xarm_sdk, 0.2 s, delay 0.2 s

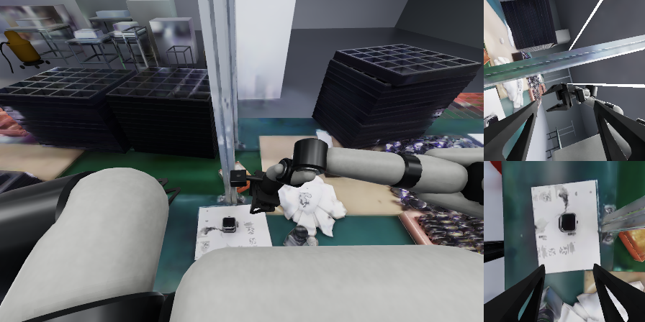R 340 27 186, -1 42 -91, 100 1 -1, 60. L 379 279 219, 40 -87 27, -24 18 95, 70. Base. Camera 65 60 651, 70 0 -72, -1 -100 -1
right.set_servo_cartesian([339.7, 26.7, 186.1, -179.3, -24.6, 90.0])
right.set_gripper_position(567)
left.set_servo_cartesian([378.9, 279.0, 219.4, 74.3, -7.7, 26.9])
left.set_gripper_position(664)
base.move(0.0, 0.0, 0.0)

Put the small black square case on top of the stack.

finish()
